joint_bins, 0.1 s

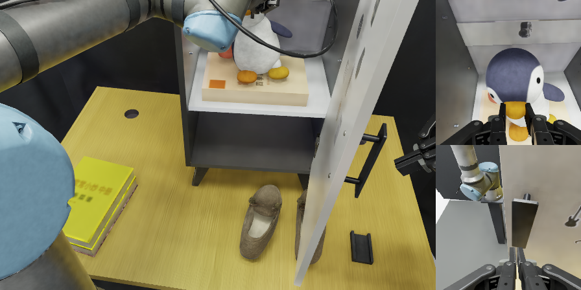R joints -62 -41 -122 -87 130 -60, 178 -214 533, -5 71 -71, 100 7 0, 5. L joints -113 -90 -96 -44 108 -19, 561 54 559, 71 2 -70, 3 -100 0, 28. Camera -198 7 926, 69 9 -72, 14 -99 1

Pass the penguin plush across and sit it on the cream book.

128 128 128 128 128 128 14 128 128 128 127 128 128 166
